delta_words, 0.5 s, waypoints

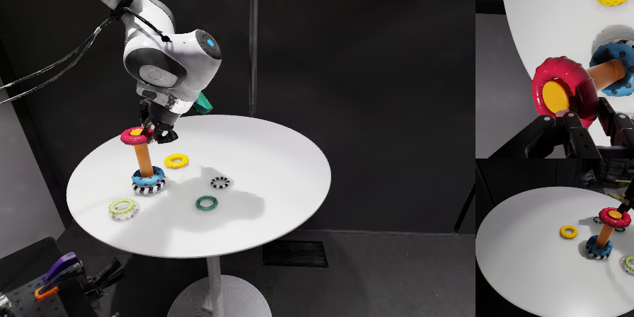R -253 329 704, -57 74 36, 61 68 -42, 27. Camera 518, -1 50 87, 100 1 0

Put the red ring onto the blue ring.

R right 5 down 71 away 6 tipaway 2 cw 1 close 26
